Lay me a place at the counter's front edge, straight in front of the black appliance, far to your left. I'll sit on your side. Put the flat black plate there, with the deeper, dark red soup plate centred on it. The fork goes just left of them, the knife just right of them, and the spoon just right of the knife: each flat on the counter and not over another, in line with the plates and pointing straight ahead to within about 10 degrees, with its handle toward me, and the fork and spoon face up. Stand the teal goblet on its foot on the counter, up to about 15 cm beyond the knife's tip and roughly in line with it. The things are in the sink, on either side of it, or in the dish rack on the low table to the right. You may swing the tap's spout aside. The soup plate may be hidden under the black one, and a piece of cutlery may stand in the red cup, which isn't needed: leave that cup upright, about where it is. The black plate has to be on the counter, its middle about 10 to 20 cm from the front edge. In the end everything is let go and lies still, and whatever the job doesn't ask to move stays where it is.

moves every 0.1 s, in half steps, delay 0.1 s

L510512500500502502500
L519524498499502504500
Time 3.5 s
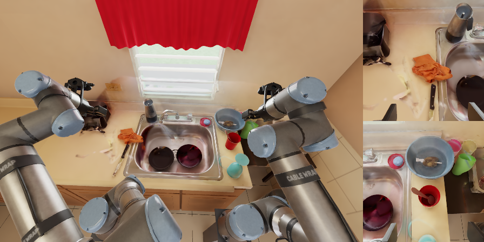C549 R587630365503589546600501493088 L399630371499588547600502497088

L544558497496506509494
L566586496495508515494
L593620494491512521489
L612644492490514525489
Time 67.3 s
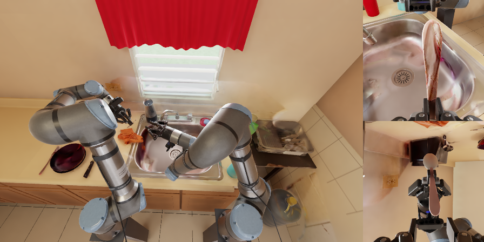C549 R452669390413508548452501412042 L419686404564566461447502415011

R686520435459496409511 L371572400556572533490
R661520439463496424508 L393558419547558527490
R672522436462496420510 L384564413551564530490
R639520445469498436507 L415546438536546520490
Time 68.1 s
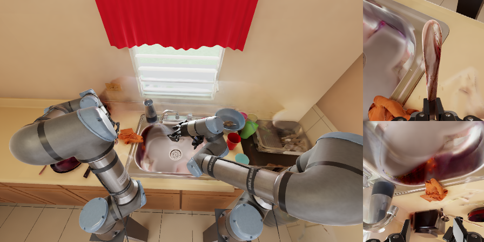C549 R487672378435567536455504411057 L395700385531590468414513451012

R700514429457496407511 L370574402556570533490
R722512420453496395511 L356584392564578537490
R740512414448496390513 L370598402556572533490
R752510408446496384511 L390610414549562529490
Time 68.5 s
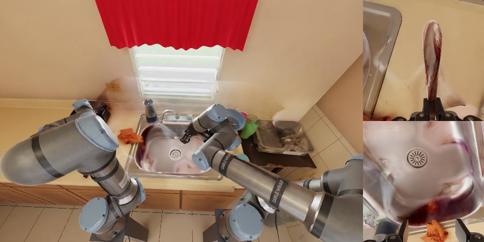C549 R507675371463590523458505410064 L380709374513598483403510479012

R758506406444494381512 L423608440534544522490
R760504406444494381510 L451602461521528515490
R753500411444494383512 L474582478512516509490
R744498415447494386510 L488564489505508505490
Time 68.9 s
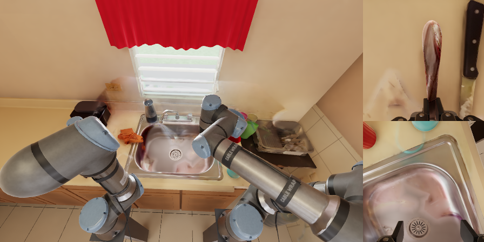C549 R537677361509600501461504408075 L369722366502600498400502501012

R717496425451496397510 L495542495
R693496434457496407508 L498526498
R650494449467496427507 L498514498500500500514
R615496462476496443500 L500508500500500500511
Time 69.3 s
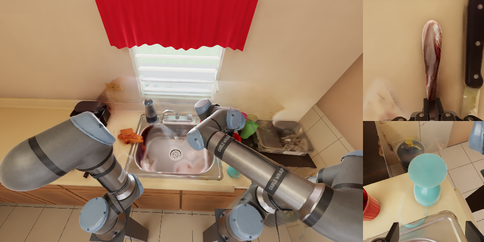C549 R564677351550584482464501407084 L368728365500600500400500503012

R575496476483498464500 L500504500500500500511
R546498486491498477500 L500502500500500500511
R524500493494500489500 L500500500500500500509
R513500497497500493500
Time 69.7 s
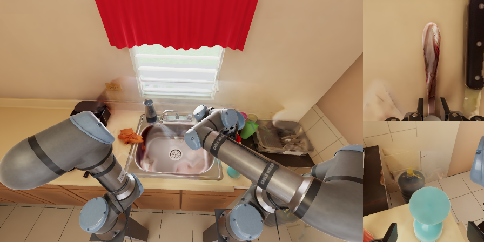C549 R575677348565572476465500406087 L368729365500600500400500503023

R507502497
hold
hold
hold
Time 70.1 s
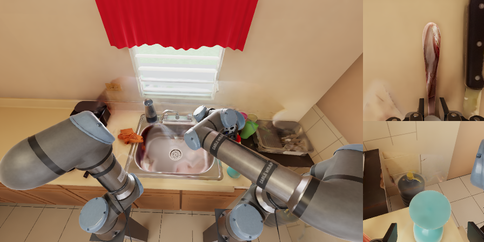C549 R576677347566571476465500406087 L368729365500600500400500503022

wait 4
R509512496
R520524492
R540546484
R558562478
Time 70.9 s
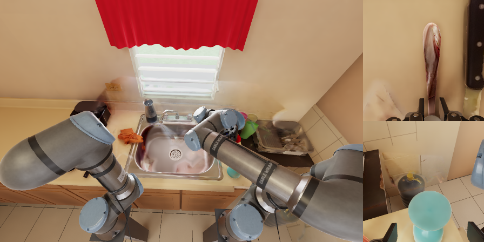C549 R577678347567570476465500406087 L369728365500600500400500503022

R567570476
R567570474
R560562478
R551554481
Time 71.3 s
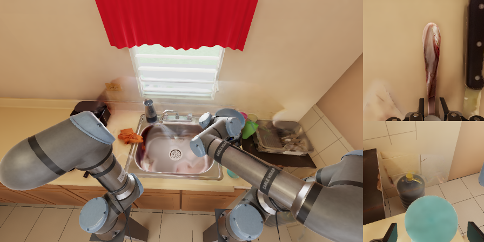C549 R584686344567570476465500406087 L368728365500600500400500503022

R536536487
R523524491
R513512495500500502460
R509506498500500502460
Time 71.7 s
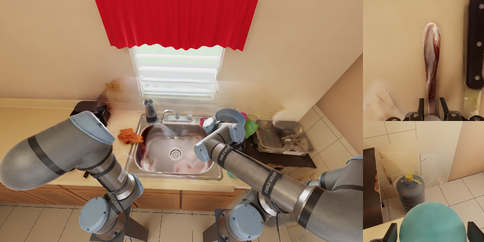C549 R589691342567570476465500406087 L368728365500600500400500503022

R504504499500500502460
hold
R502484500500500500460
R500466500500500500460
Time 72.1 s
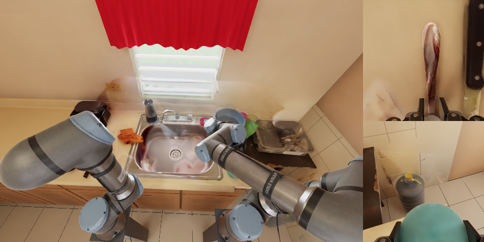C549 R589692342566571476466500406078 L368728365500600500400500503022

R500432500500500500460
R500402502
R500400500
R500408500
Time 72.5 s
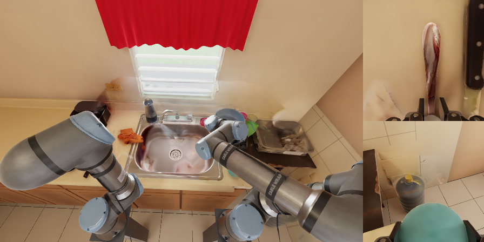C549 R590685342566571475465500406078 L368728365500600500400500503022

R500434500
R500458500
R500476500
R500488500
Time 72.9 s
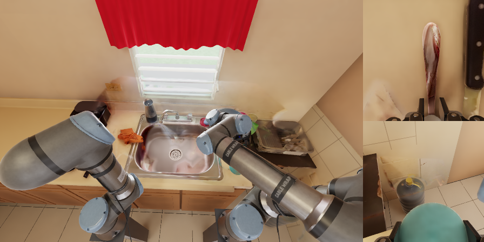C549 R590677342566571475466500406078 L368728365500600500400500503022

R500494502
hold
hold
hold
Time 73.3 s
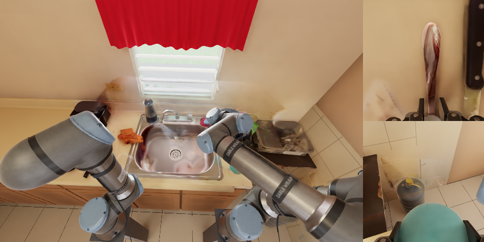C549 R590675342566571476465500406078 L368728365500600500400500503022

R498504500
R498504500
hold
hold
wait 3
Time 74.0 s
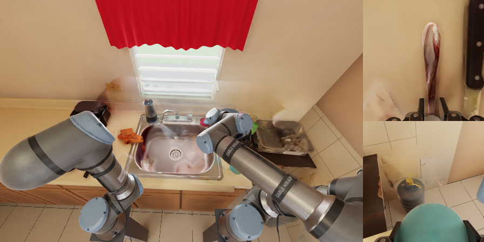C549 R589676342566571475465500406078 L368728365500600500400500503022

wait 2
R486498507501498506490 L500486500
R470498514501496515490 L500472500
R429500533505488534490 L502432500
R390498552507482551490 L503398503500500498500
R349498571511476570490 L531368509500494482500
R317498585512472583490 L558348515500488465500
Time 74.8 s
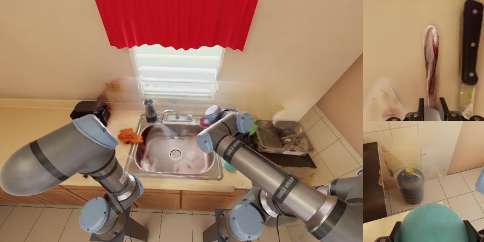C549 R582676345558578479469497405078 L369722365501600499400501503022

R297496594515468591490 L596342521497480440500
R285494600515466598490 L627340526494474423500
R281492603515466600490 L649342531494470408506
R276490604514466602490 L661342533493466402506
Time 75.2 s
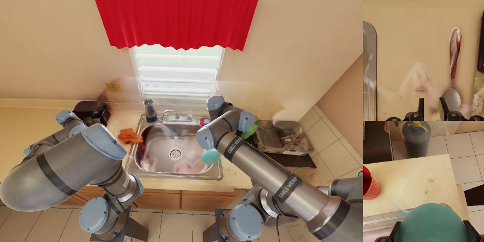C549 R559677355528595488482493402078 L379705367522598499402522496022

R276488604514466602490 L666342537494464398508
R276488604516466602490 L668342539492464396508
R277486602516466602490 L667342541492464396507
R279486603516466602490 L665340543492464396500
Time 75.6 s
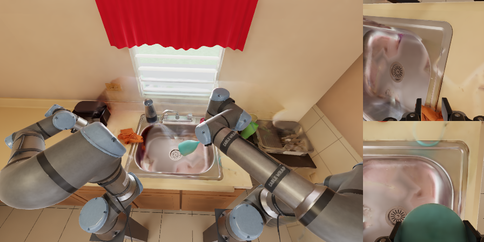C549 R532676368487599495499494400078 L399686371560580502421559483029

R283488600517466600490 L659344541492464398505
R288486597517466600490 L653348542491466400500
R311488587515470589490 L635364538493468410500
R331488577513472581490 L619380535493472421500
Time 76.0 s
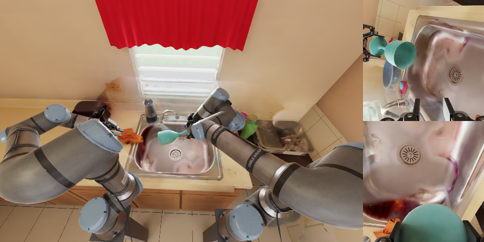C549 R502675381444583496515505401078 L421666376589543512462587470034

R370492559510478564490 L592408527495478439500
R399492547508482549490 L569430521496484454500
R436494531505488532490 L546456512498490471500
R463496518504494519490 L527474508498494483500
